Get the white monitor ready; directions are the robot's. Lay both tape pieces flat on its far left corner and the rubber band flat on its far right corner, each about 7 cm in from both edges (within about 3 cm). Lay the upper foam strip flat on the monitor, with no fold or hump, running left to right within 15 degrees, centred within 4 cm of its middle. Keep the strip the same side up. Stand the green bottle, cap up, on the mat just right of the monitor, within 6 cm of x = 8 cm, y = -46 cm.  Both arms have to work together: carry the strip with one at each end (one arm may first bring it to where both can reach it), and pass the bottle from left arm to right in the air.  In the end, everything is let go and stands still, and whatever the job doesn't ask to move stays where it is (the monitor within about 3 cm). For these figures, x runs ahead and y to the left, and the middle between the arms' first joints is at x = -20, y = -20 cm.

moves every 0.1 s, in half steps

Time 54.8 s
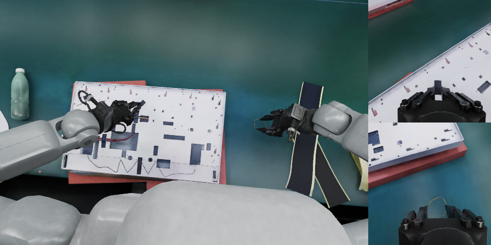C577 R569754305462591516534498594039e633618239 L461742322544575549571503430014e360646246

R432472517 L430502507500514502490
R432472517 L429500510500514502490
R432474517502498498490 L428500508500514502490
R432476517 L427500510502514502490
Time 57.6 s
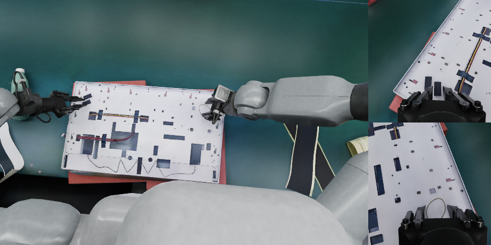C577 R520750319465592517533495594047e603611282 L410750326557577529539506408022e357637236

L504502497
L506502497
L504502497
L504502497
hold
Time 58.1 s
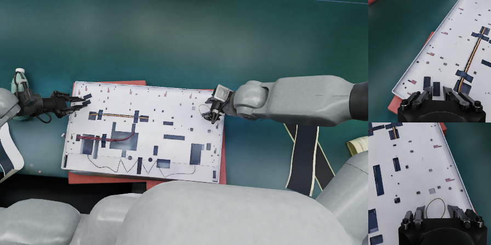C577 R519750319465592517533495594048e603612282 L410751326557577528538506408023e358637236

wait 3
R504484497 L496488499
R507468495500498500500 L492474497
R524460483502488500500 L496456497
R543464472502480500500 L506448497
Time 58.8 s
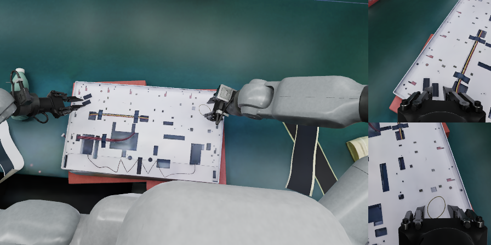C577 R522745316465592516527494596048e605607278 L410746324557577528538505408023e357635234

R556482464500478500500 L530460496500502498500
R560494464500476498500 L546474498499504496500
R563502459500474498500 L556486499499504496500
R561502458500472498500 L559490500499504496500
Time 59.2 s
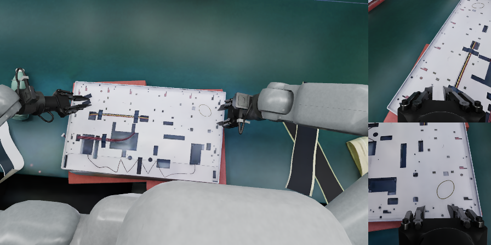C577 R531744310463592510510494599048e610603271 L417742324559577527537504407023e357634233

R563504457498472498500 L561490500501504496505
R561504458498472498500 L559490502501504496505
R564508463500474498500 L559490500500504498506
R562510463500474498500 L557490500500504498500
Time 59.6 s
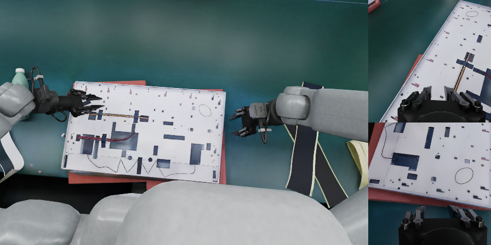C577 R544746300463593500486495599048e613600265 L430741323561575524534503406029e357636236

R561512461499474496500e504484485 L559490500501504496500
R559512462499472496500e500486488 L557492500
R561514460499472496500 L556492499500504498500
R561516461500472498500 L558492498499504496500
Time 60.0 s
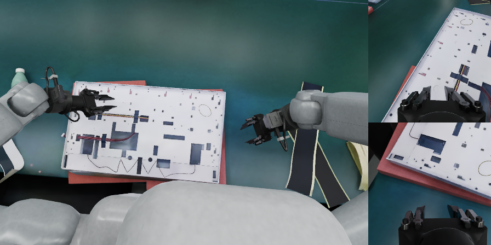C577 R555748292465593492466495594048e614598263 L442740322563574523531503405030e358639239

R559516460500474498500 L557490502499504496500
R559518460500474498500 L557492500
R557518458498472498500 L557490502502504498506
R559518460498472498500 L558490498501506496506
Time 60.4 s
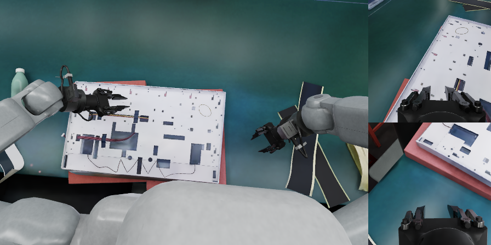C577 R567752284469594485447496584048e616599261 L453739322565573521528502404033e359643243

R559520460499472496500e523516477 L557492500499504496506e508530517
R559522458499474496500e529520472 L557492500e508534517
R553520457498474500500 L556494499500504498500
R555520456498474500500 L556492499501506496500
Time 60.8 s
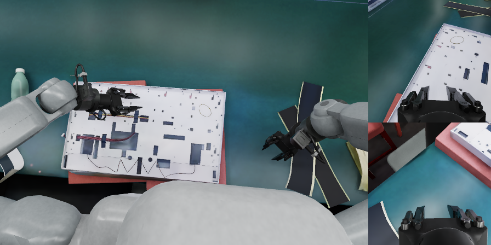C577 R578756276474594479430497571048e620601257 L465738322567571519526501403037e361648248

R557520458500474498500 L554492499
R557520456500474498500e529524464 L555492501500502498500
R555520456498472498500e535530459 L558490498499504496500
R551520461500474500500 L557490502
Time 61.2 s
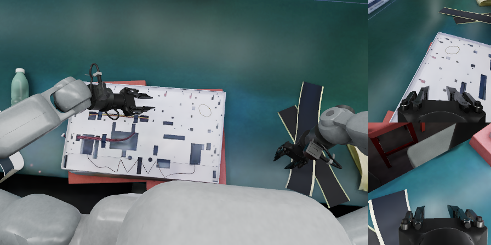C577 R589760268481594473416498555048e624605252 L476737321569570517524501403037e364653253

R546518466500476500500 L551494501500504498506
R540516466498480498500 L544492500500504498506
R535512473500484498500 L533494502
R520508481500492500500e517516474 L517496504
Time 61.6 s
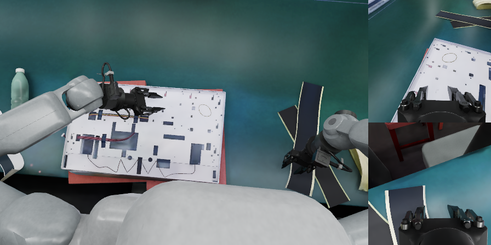C577 R597762262486595471409499543048e627607249 L484736321570569516522500402042e366657257

R514506484498494500500e517516474 L514494502500502498500
R515506490500492500500 L515496504
R515506488500492500500 L517496504
R512504486500494500500 L513496504
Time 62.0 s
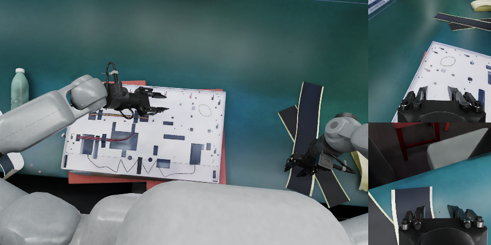C577 R600764260487595470407500537048e629609245 L487736321571569515521500402042e367659259

R511504490500496500500 L508496503
R509502493500496500500 L508496503
R509502493500496500500 L508496503
R509502491500496500500 L508496503502502498500
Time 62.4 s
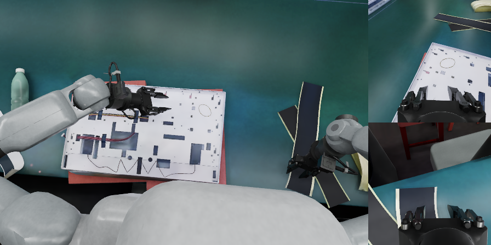C577 R602764258489595470406500534048e629610244 L489736320571569515520500402042e368659260

R509504493500496500500 L508496503
R505502493 L504498503
R503502496
R501500496 L498500502
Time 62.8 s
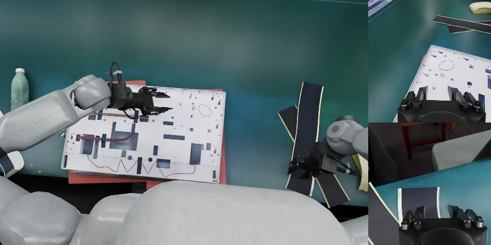C577 R603765258489595470406500533048e629610244 L490735321572568515520500402042e368660260

L497500504
L496500503
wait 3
R497502496
R497506494
R497508490
R497506490
R495506493
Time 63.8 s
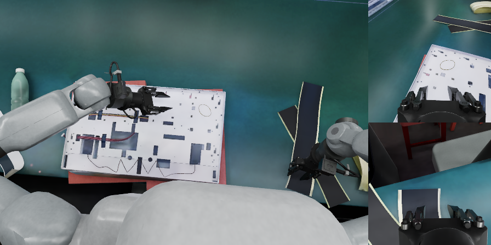C577 R603765256489595470406500533048e630611243 L490735321572568515520500402042e368660260

R497508490
R496508488
R495504493
R495506493
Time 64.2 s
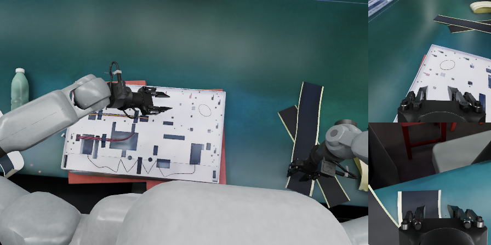C577 R603767255489595470406500533048e630612243 L490735321572568515520500402042e368660260

R497508490498498500500
R496508488
R497506494
R497506494
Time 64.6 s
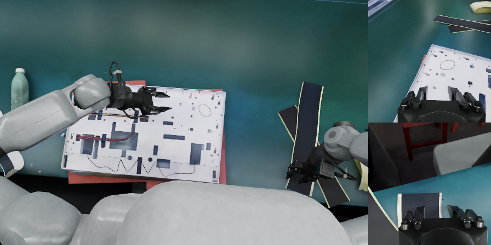C577 R602768254489594469405500532048e630613243 L490735321572568515520500402042e368660260

R497506494
R497508492
R495506493
R495504495
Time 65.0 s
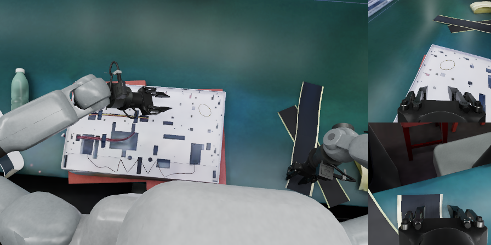C577 R602769253489594469405500532048e631613243 L490735321572568515520500402042e368660260

R496504499
R498506498
R498506498
R500506500
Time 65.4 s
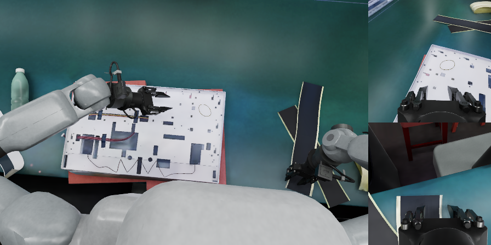C577 R602770252489594469405500532048e631614244 L490735321572568515520500402042e368660260

R500506500
R500508500
R500508500
R500506500
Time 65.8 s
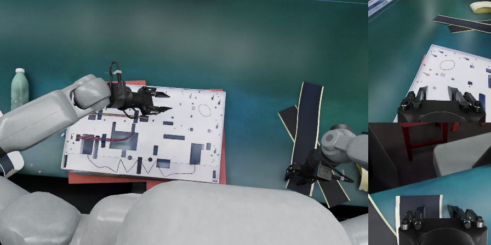C577 R602771252489594469405500532048e631615244 L490735321572568515520500402042e368660260

R500506500
R500506500
R500500500
hold
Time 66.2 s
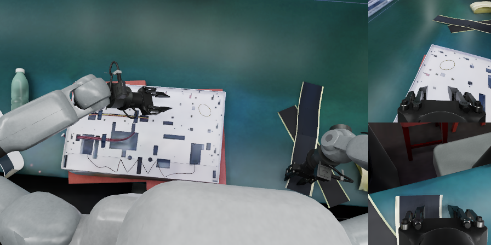C577 R602771252489594469405500532049e631615244 L490735321572568515520500402042e368660260

hold
hold
R500502500500500500460
R500502500500500500460
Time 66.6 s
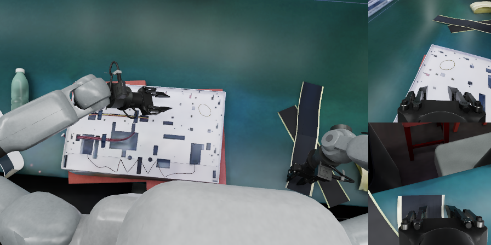C577 R602771252490594468405500532032e631615244 L490735321572568515520500402042e368660260

R492500503500500502461
R500502502500500500477
R504502499500500498491
R502500500500500500492
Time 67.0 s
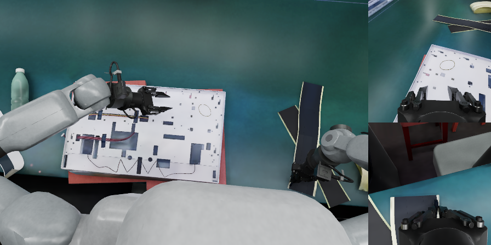C577 R602771252489594469405500532009e631615244 L490735321572568515520500402042e368660260

R498500500500500500492
hold
R500488500
R500476500
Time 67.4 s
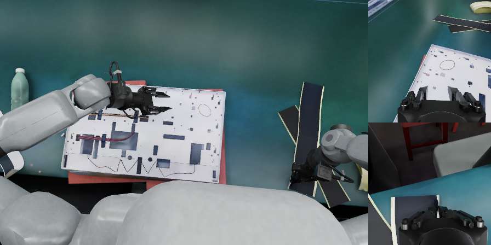C577 R602770252489594469405500532009e631614244 L490735321572568515520500402042e368660260

R498480502
R498492502
hold
hold
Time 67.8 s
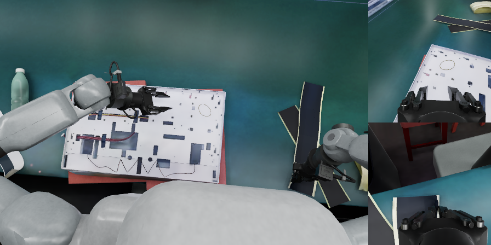C577 R602768252489594469405500532009e631613243 L490735321572568515520500402042e368660260

hold
hold
R487498506500508500492
R474498514500518500492
R461498523500526500492
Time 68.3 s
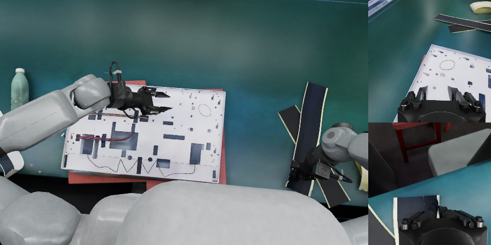C577 R598768254487594470409500541009e630613243 L490735321572568515520500402042e368660260

R453498526500530500492
R450498531500532500492
R450498533500534500492e505516493
R452500535500534500492e507518491
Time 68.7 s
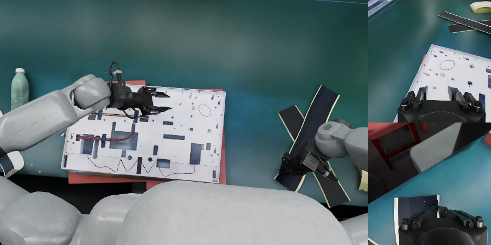C577 R589767261481595474422501562009e630614245 L490735321572568515520500402042e368660260

R450500537502534502492
R455502540500534502492
R459502542500534502492
R468504547500534500492
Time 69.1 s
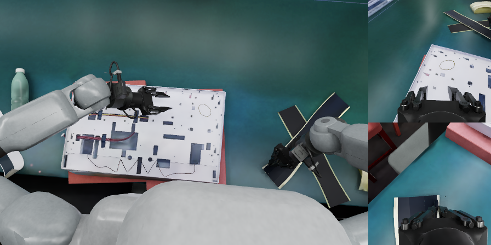C577 R580767269474594481440500580009e631617245 L490735321572568515520500402042e368660260

R472504544500532500492
R484504528500518500492
R487506526500516500492
R486508530500520500492
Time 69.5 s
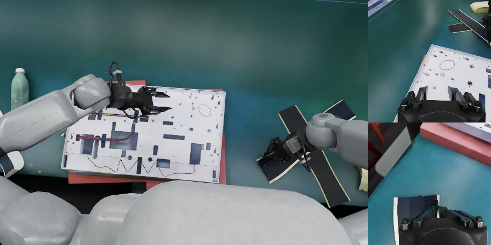C577 R576768276471594485454500589009e630619248 L490735321572568515520500402042e368660260

R486506530500518500492
R491506521500514500492
R494506519502510500492
R496508515500508500492
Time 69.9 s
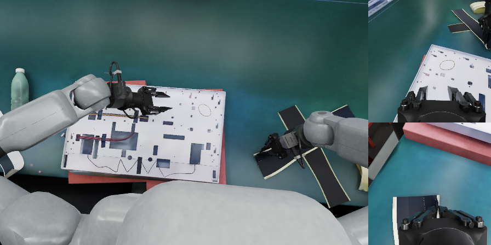C577 R574769279470594488462500592009e630620249 L490735321572568515520500402042e368660260

R496508513500508500492
R498508512500508498492
R497506510500506500492
R498506512502504500492
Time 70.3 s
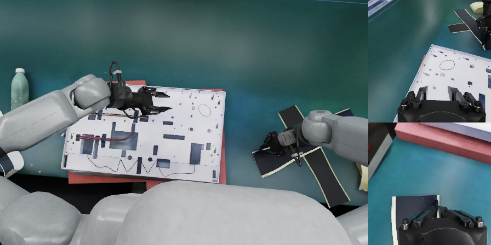C577 R573770282469594489467500594009e629621251 L490735321572568515520500402042e368660260

R498506512502506500492
R497504508
R499502506500502500521
R501502504500502500521
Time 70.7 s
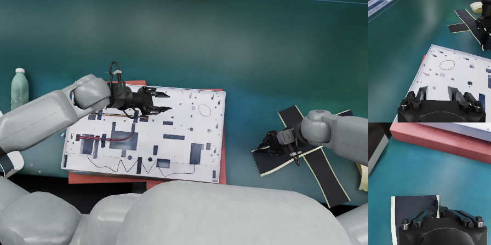C577 R573770283469594490469500595017e629621251 L490735321572568515520500402042e368660260

R503502504500502500518
R502502502500500500505
hold
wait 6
R502482502 L515502494
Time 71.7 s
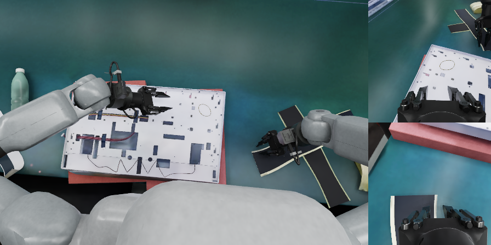C577 R573771283469594490469500595028e629621251 L490735321572568515520500402042e368660260

R504466501 L528504486
R522452511500508500500 L551504473
R539450517500516498500 L558508466
R554466527502526498500 L563506461
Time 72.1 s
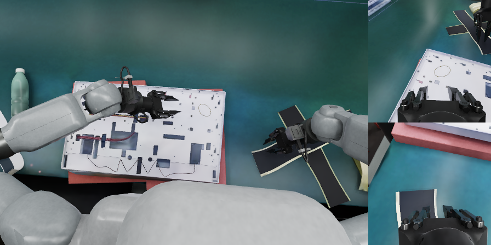C577 R578762285469595491475501597028e632618243 L499736317571568516520501402042e372664263

R561484530502530498500 L561508461
R571496531500534498500 L561506461
R573498531500534498500 L562508463
R572500529500532498505 L562508463
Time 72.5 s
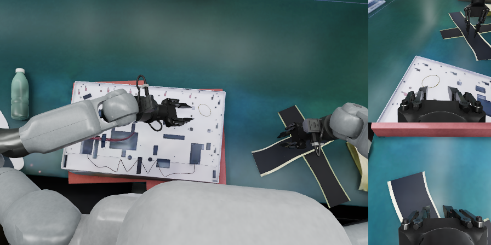C577 R591761290469595497497502600029e634619235 L510737311571568516520501402042e377670267

R570498527499532496505e505502477 L562508463e535522534
R572498527499532496505e504502481 L561506461e537518535
R572498527500532498500 L560506466
R574500524500532498500 L562506463
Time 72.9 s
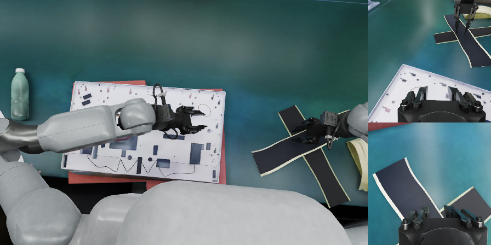C577 R605761296471596503519502598033e635620231 L522739305571568515520501402042e384675273

R574502522499532496500 L562506463498500500500
R573502520499532496500 L562506463e547518536
R573502520500532498500 L562506463e548512540
R573500520500532498500 L558508468
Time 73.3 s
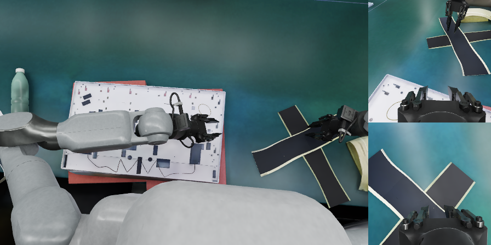C577 R620761300474596509540502592033e636622228 L534740298571568515521500402042e394680279

R575504516497532496500 L558512466
R573504514498532498506e499502508 L556518468
R574506512498530498506 L556522466e557514531
R576506512497530496505 L554528469e557506535
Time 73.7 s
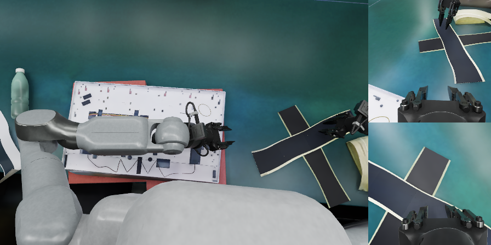C577 R634762303478597513559503580038e636623229 L546743292571568515521500402042e404686283

R576506512497532494500 L553528473
R574506512499532496500 L551534473
R574506510499530496500 L551538471
R578508508497530496500 L547544474e558506523
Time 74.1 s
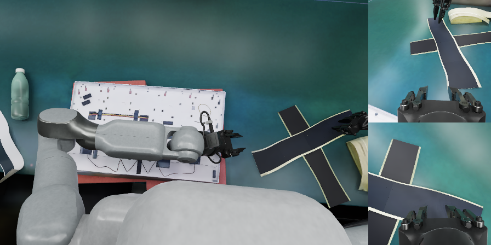C577 R648762306483597517576502565039e636624232 L556749286572568515520500402042e415690285

R576506510497530496500 L545546476e558496529
R572508507497528496505 L538544483
R559508504497524496505 L532540484
R549506502497518496500 L524534487e538498513
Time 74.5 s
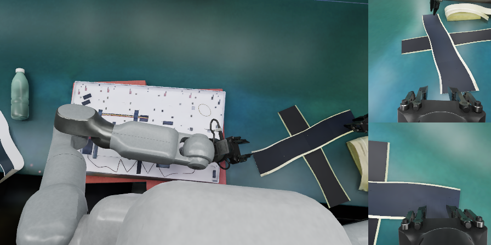C577 R661763308488598518587501550043e635626236 L563757282572568515520499402042e424691288

R526504501500510498500 L515520492e527484523
R522502501500508500500 L512514496
R522502501498510500500 L514514496
R524502501498510498500 L515516492
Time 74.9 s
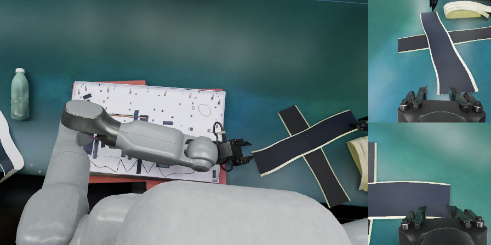C577 R666764308490598519590501544043e634627238 L565760281571569515520500402042e428689291

R516504502500508498500 L511514492e522490513
R514502502500506500500 L509512495e522484517
R512502500500506500500 L508508499
R512502500 L508508497
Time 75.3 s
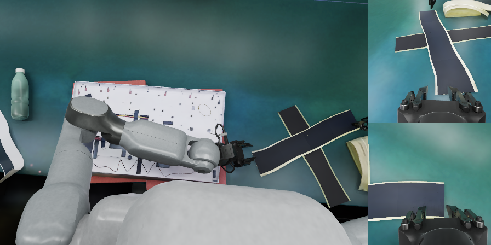C577 R669764309491598519591500540043e634628239 L567762281571569515520500402042e431688292

R510502501500504500500 L509506495
R510500501498506500500 L509508495
R508500501 L507506495e515492508
R504500499 L504504497e512490511
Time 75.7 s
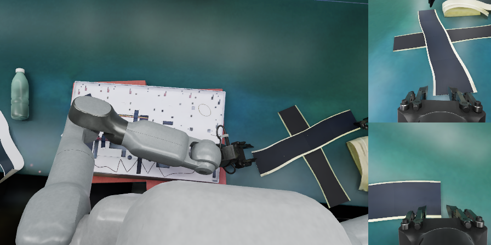C577 R670764309492598519593500538043e634628240 L568763280571569515520499402042e433688293

hold
hold
hold
hold
L504504499
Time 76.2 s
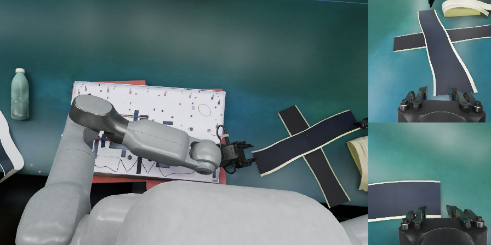C577 R671764309492598519593500538043e634628240 L568763280571568515520500402042e434687293

L506508499
L506510499
L506512497
L505512495
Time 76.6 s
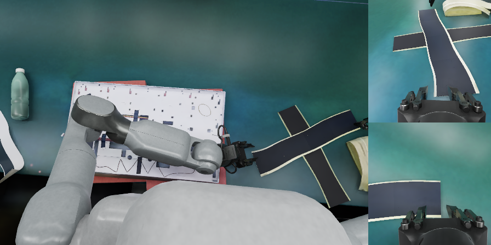C577 R671764309492598519593500538043e634628240 L569765280571568515521500402042e435688293

L505512495
L505510495
L506512497
L505510495
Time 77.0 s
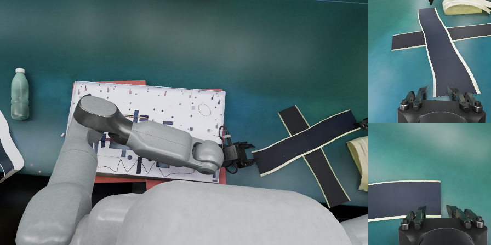C577 R670764309492598519593500538043e634628240 L570767280571568515521500402042e436688293

L503512496
L505512495
L505512495
L505508495
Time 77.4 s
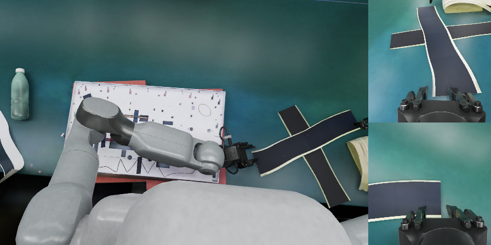C577 R670764309492598519593500538043e634628240 L571769280571568515521500402042e437689292

L504506497
L504506497
L504506497
L503506496
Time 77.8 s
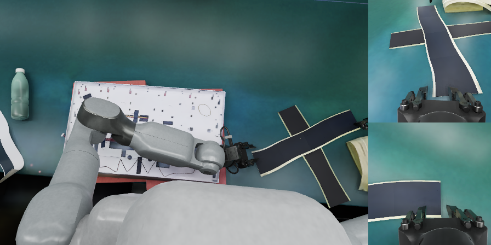C577 R670764309492598519593500538043e634628240 L572770280571568515521500402042e438690292

L503506496
L503506496
L504506497
L504508497e499512490
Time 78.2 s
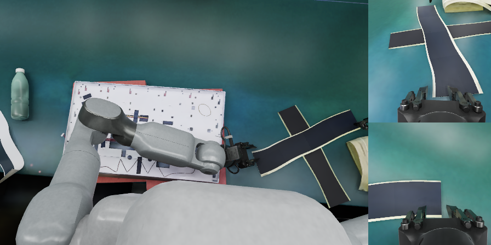C577 R670764309492598519593500538043e634628240 L573770280572568515520500402042e439690292

L500500500
L500500500
hold
hold
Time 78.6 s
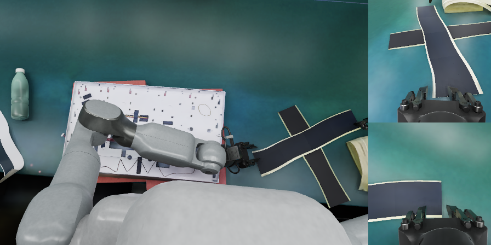C577 R670764309492598519593500538043e634628240 L573770280572568515520500402042e438691291

L500502500500500500460
L500502500500500500460
L500502500502500500468
L500500498500500500487
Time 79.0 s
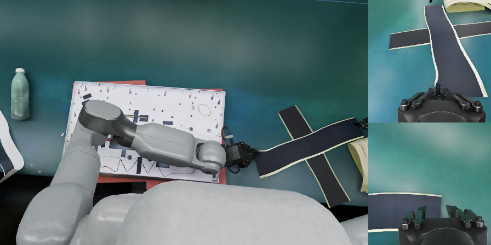C577 R670764309492598519593500538043e634628240 L573770281572568515521500402009e438691291

L500500498500500500491
L500498498500500500491
L500498498500500500491
hold
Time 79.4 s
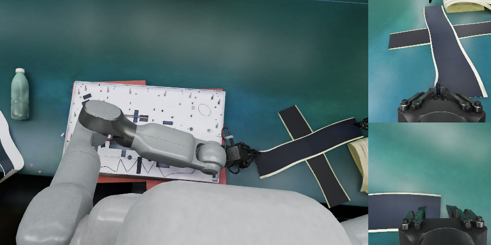C577 R670764309492598519593500538043e634628240 L573770280572568515520500402009e438691291

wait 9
R500504498
R501508496502502500500
R501510492502504500500
R499506494
R499506496
